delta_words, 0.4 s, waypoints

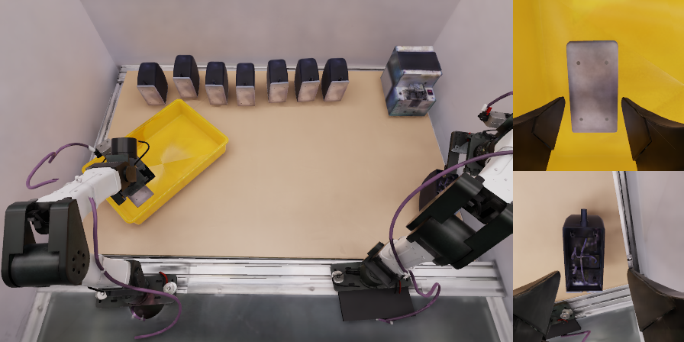R 515 677 350, 16 92 36, 97 -7 -25, 82. L -377 816 385, -42 83 38, 69 1 72, 69. Camera 842, -1 88 47, 100 1 0

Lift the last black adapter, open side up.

R left 22 down 6 near 20 tipnear 5 tipleft 6 close 1 L right 0 tipaway 0 close 1
